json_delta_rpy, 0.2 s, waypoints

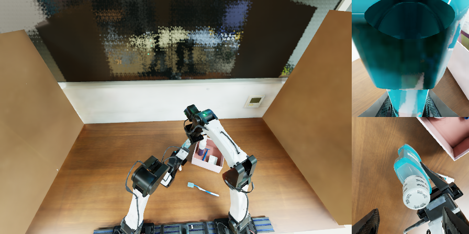R 390 -60 252, 26 12 -96, -89 -35 -29, 57. L 413 -28 93, 87 -45 -17, -49 -84 -26, 29. Camera -64 55 897, 70 -4 -71, -5 -100 1

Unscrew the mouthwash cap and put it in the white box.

{"right": {"position": {"x": -1.2, "y": 1.4, "z": -4.1}, "rotation": {"roll": 0.1, "pitch": -0.5, "yaw": 0.0}, "grip": 0.53}, "left": {"position": {"x": 0.0, "y": 0.0, "z": 0.1}, "rotation": {"roll": -0.1, "pitch": 0.0, "yaw": 0.0}, "grip": 0.19}}
